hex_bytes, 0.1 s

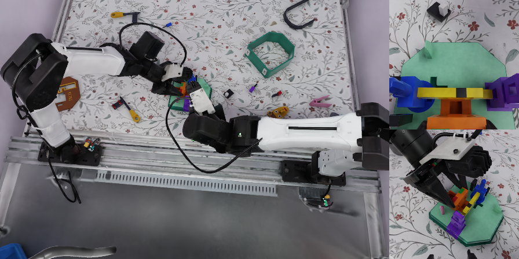R 6 698 293, -37 59 72, 89 -1 46, 27. L -46 801 410, 71 70 -11, -16 1 -99, 44. Camera 854, 0 95 31, 100 -1 0

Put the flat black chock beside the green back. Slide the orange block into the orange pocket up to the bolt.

800800800800800800B21817800817800800800FFF
